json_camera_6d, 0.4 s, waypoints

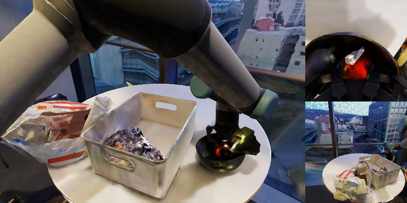R 260 180 673, 2 98 18, 90 6 -43, 53. Camera 534, -2 -88 -47
{"arm": {"position": [0.260, 0.180, 0.673], "rotation": [0.435, -0.169, 0.884, 0.900, 0.058, -0.432], "gripper": 0.053}}

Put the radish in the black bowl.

{"arm": {"position": [0.259, 0.189, 0.673], "rotation": [0.434, -0.160, 0.887, 0.901, 0.060, -0.430], "gripper": 0.081}}
